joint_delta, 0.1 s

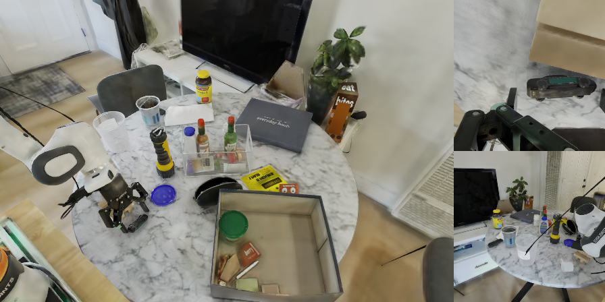R joints 91 55 -46 -154 54 159 73, 300 -22 24, -5 -56 -83, 98 14 -16, 88. Camera 130 -470 743, 58 40 -71, 58 -81 2

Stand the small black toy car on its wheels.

R479498517503521522473500
